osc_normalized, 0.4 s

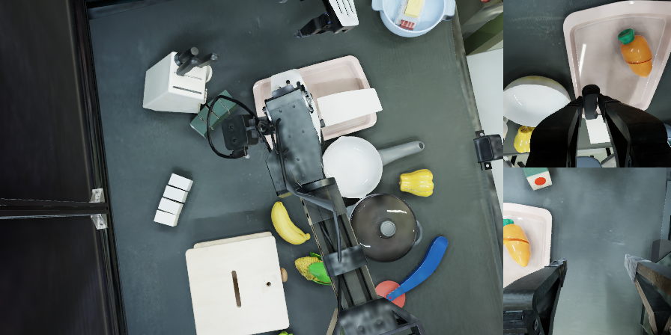R 32 -278 106, 61 8 -79, 20 -98 6, 60. L 37 -82 93, -22 -6 -97, 8 -100 5, 14. Camera 152 42 776, -2 -10 -99, -99 15 0

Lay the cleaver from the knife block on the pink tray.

[0.000, 0.000, 0.000, 0.000, 0.000, 0.000, -1.00, -0.004, -0.002, -0.061, 0.045, 0.049, 0.008, 1.00]
